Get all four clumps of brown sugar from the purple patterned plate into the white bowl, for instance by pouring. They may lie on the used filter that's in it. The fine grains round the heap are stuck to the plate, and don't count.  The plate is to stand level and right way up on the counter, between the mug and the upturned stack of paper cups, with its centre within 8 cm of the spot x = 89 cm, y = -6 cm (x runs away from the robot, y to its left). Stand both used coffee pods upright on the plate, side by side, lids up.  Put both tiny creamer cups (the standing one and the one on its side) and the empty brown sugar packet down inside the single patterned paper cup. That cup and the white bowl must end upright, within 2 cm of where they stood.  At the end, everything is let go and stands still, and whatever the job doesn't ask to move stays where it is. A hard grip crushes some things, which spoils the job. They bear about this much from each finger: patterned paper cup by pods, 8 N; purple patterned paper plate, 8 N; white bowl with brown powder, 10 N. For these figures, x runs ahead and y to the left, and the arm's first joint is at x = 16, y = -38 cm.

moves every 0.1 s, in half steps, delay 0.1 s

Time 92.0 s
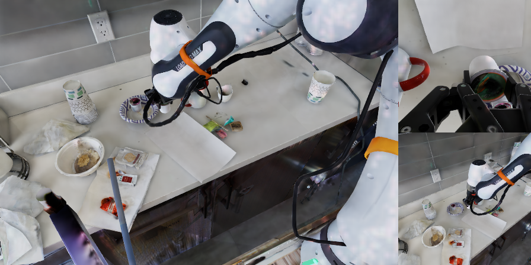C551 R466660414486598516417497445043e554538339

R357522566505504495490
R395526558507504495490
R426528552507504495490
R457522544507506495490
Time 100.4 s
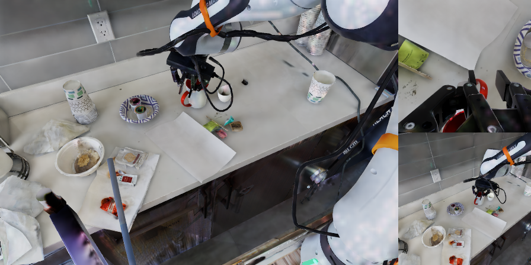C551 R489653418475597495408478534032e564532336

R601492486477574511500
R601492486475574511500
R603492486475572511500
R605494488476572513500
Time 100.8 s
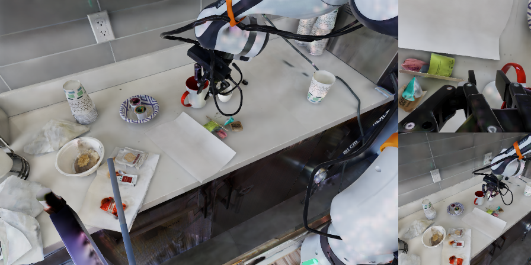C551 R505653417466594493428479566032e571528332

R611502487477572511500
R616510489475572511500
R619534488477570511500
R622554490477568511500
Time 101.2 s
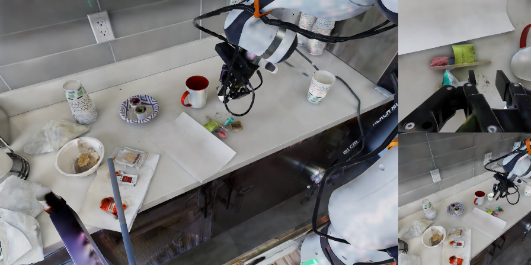C551 R522655415457590495457485589032e576525328

R602570492483550508500
R580580495488530504500
R549568504496514503500
R526556511
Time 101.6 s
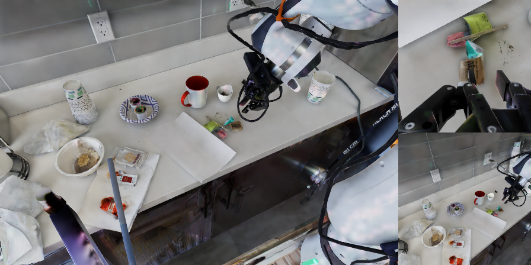C551 R538663412453588498480492598032e579525328

R508536515
R498520518
R495510521
R493504521
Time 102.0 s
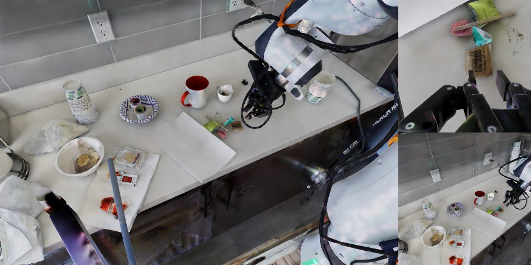C551 R542670410452588498483493598032e580527332

R493504521
R493504521
R492504517
R494506513
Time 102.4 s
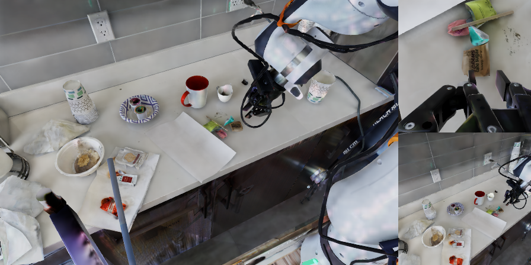C551 R542670412452588499483492598032e580527333

R497504506
hold
hold
hold
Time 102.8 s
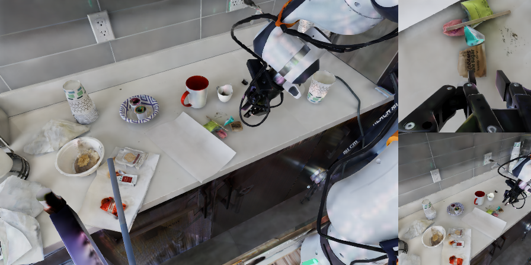C551 R541671413452588499483492598032e579528334

R502498498
R502498498
R502498498
R502496498
R500496498
R500496498
R500496498
R494510497496498501500
R487524494494498501500
R479540493490496501500
R471556492488496502500
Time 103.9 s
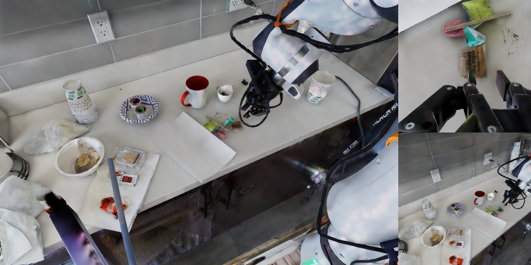C551 R541671413452588499482492598032e579528335

R471556496488496504500
R474552499490496503500
R476544503492498503500
R476538503492498503500
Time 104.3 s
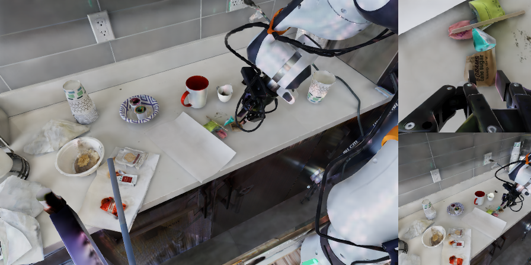C551 R538678411452588494481496598032e578532339

R476534503494498503500
R476530503494496503500
R480524503494498503500
R484516504
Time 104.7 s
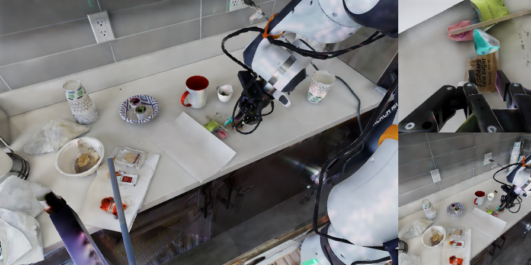C551 R536682411452587491479499598032e576534343

R488512504
R490508503
R492506501
R492506499
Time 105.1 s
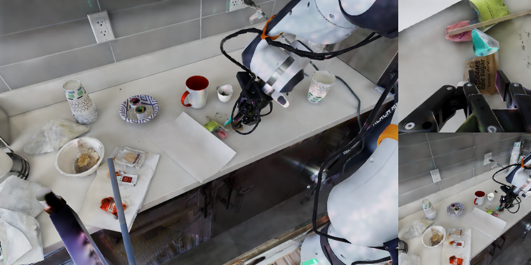C551 R535683411452587491479499598032e576535344

R492504499
R494504499
R498502500498500502468
R502500500498500502468
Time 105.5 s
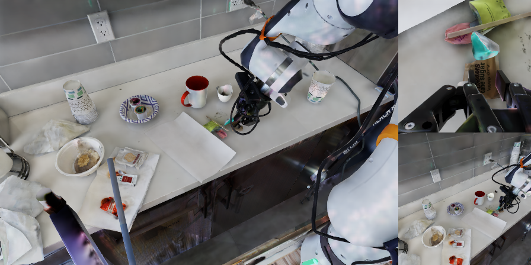C551 R534684411452587490479500598032e576536345

R504498499498500500470
R502498500500500500480
R502498500500500500489
R500498498500500500492
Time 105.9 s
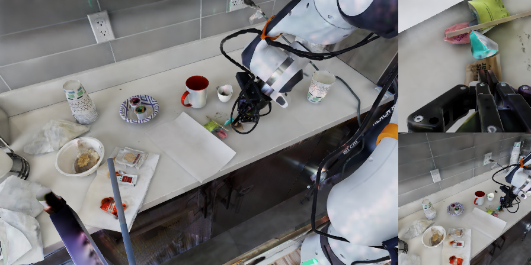C551 R534684412451586489479500598007e576536346

R502498498500500500492
R502498498500500500492
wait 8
R508496501502502498492
R517492504
R529484508504506497492
R538478511504508497492
R548442514505510495492
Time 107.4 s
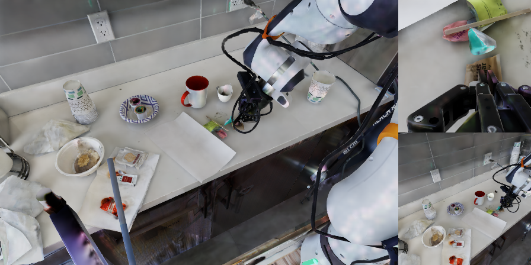C551 R536684413451586490480500598007e577536345

R554408513505510495492
R543368504503506496492
R532342496501500494492
R534332495502498488492
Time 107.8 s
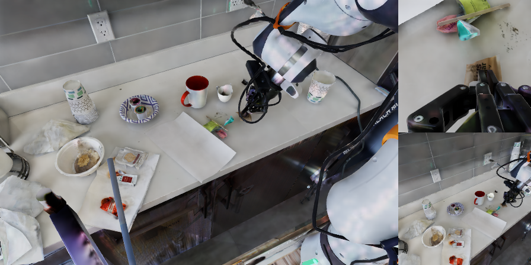C551 R542672416451587494484498599007e579531338

R542334498504496481492
R572364513506498473492
R598392527508498469492
R623434544509498464492
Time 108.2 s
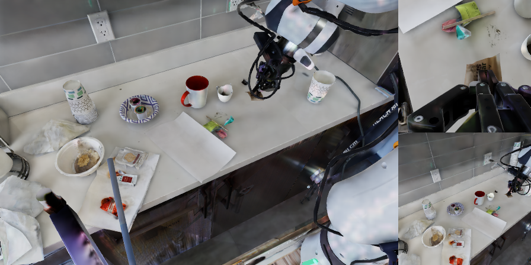C551 R548651418458590495482497598007e582523325

R635464559511498462492
R641486570511500462492
R643498576513500462492
R642504584513502464492
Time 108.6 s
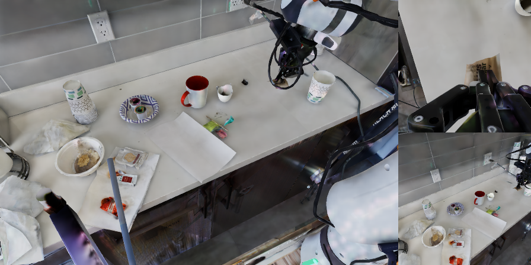C551 R570642425478597500480495598007e585522320

R643508592514502466492
R642510594512502470492
R642510598511500474492
R642512598508500483492
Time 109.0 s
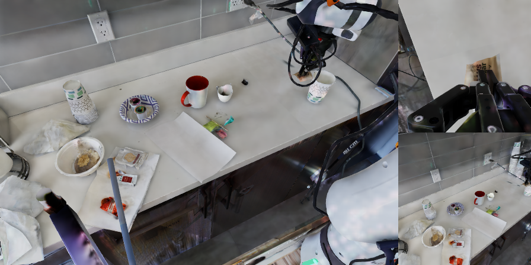C551 R590642433492600505480493598007e586523323

R643512600507498489492
R628518594503496494492
R612522584501494496492
R569530565500494498492
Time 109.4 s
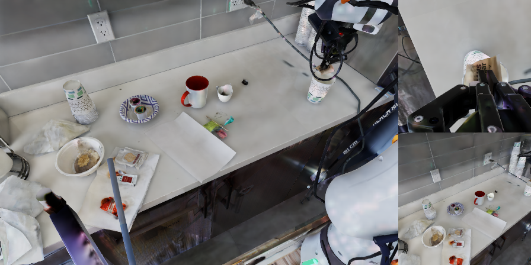C551 R614642444500600508482492598007e590527332

R535534552500494500492
R509538537498494502492
R496540529498494502492
R493544525496496503492
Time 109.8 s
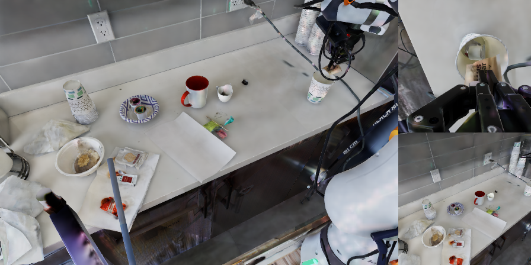C551 R621646448501600508482493598007e591531339

R495550523496496503492
R493552523496496503492
R493552523496496503492
R493548525496496501492
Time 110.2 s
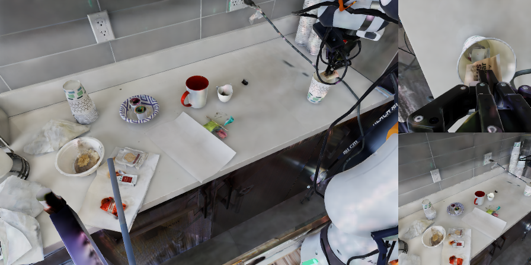C551 R621653448501600504482496598007e592534343

R493544525496494501492
R493540525
R493538525498494502492
R491534523
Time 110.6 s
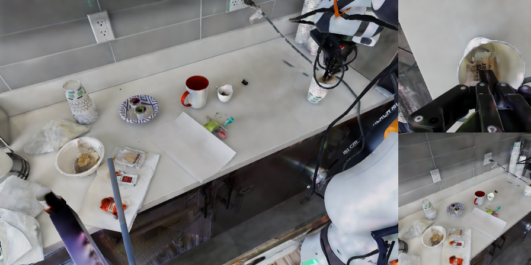C551 R622659448501600501482499598007e592537346

R491532523498496502492
R491524523
R491516523
R491510521
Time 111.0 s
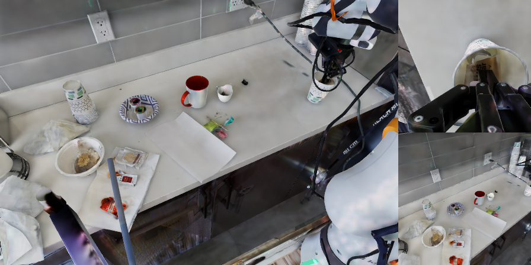C551 R622662449501600499482501598007e592539349

R491506521
R490506517
R493506511
R497504504500498500514
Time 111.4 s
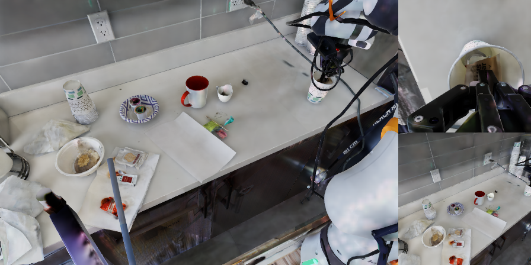C551 R621663451500600500481500598007e592540350

R502502500500498500512
R504498497500498500512
R504498497
R502498498
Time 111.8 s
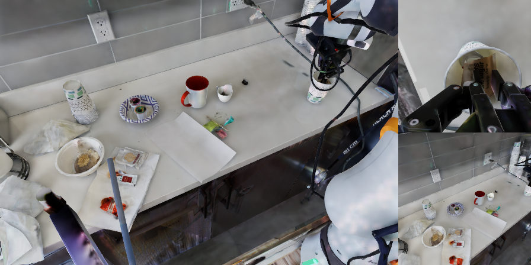C551 R621664452500600500479500598020e591541351

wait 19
R500488498
R500478498502502500500
R499448496508502499500
R499424494512502500500
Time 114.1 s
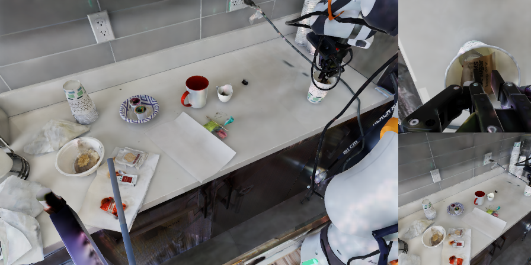C551 R621662452500600501479499598020e591540350

R495390476510502501500
R490366459506502501500
R485370435498500500500
R481382420490500497500
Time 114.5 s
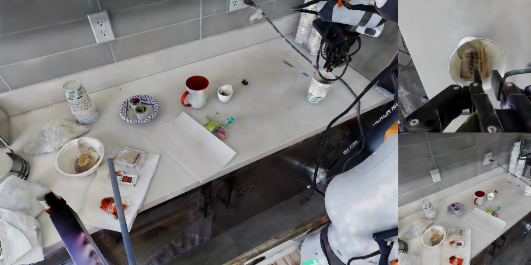C551 R620648450498600505480495598020e591534342

R488416427489500495500
R494446440493500493500
R501476464497502492500
R507494477497502492500
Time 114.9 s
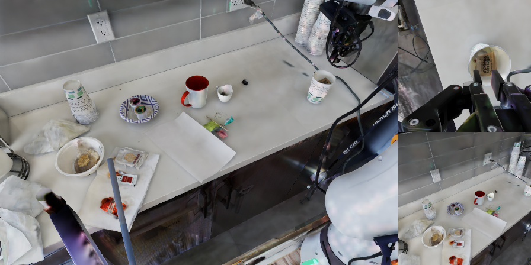C551 R617634441496600501479498598020e590527332

R509502489497502492500
R511504494499502492500
R512502496499502492500
R512500498499502492500
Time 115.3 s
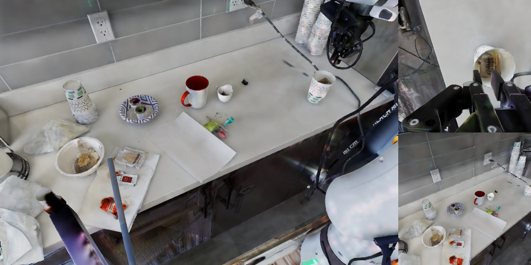C551 R617633439496600500479499598020e590526330

R510498501499502492500
R506498501
R503498504
R501498504
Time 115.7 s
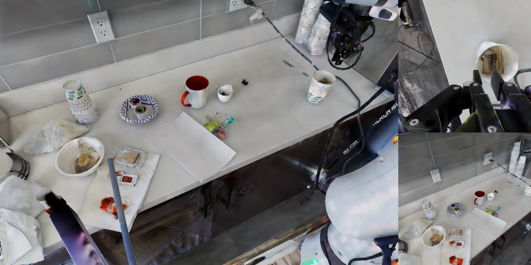C551 R618634439500600499479501598020e590526330

R503498504
hold
hold
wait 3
R500500502502500500540
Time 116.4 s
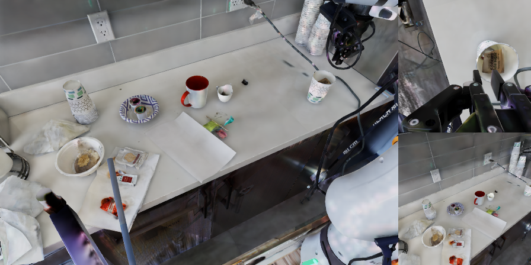C551 R618633439500600500480500598020e590526330

R500500502502500500540
R498502500500500500540
R498502498500500500540
R498502498500500500540
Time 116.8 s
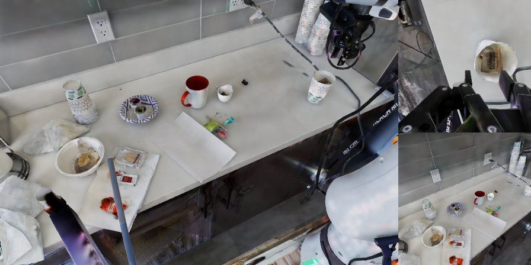C551 R618633439500600500480500598044e590526330

R498502498500500500539
R500502498500500500530
R500502498500500500521
R500502498500500500512
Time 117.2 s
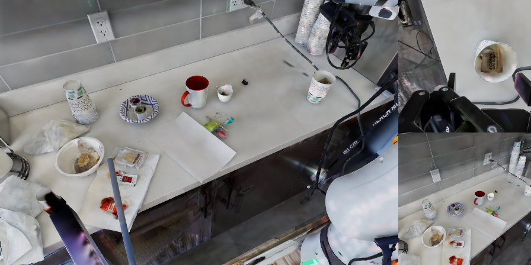C551 R618633439500600500480500598080e590526330

hold
hold
hold
hold
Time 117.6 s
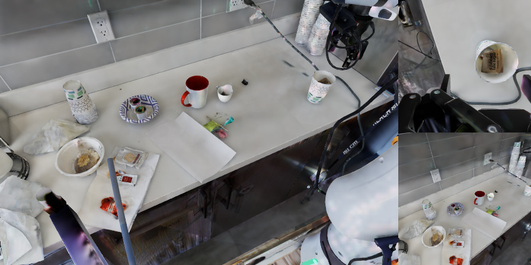C551 R618633439500600500480500598088e590526330

hold
hold
hold
hold
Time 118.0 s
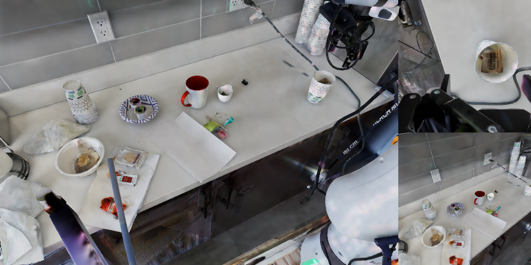C551 R618633439500600500480500598088e590526330

hold
hold
hold
hold
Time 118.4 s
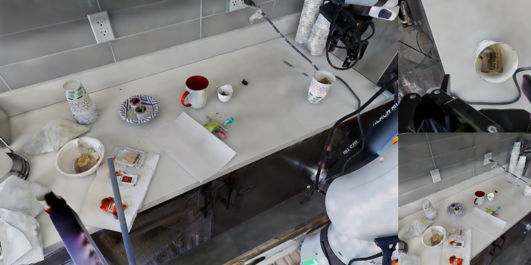C551 R618633439500600500480500598088e590526330

hold
hold
hold
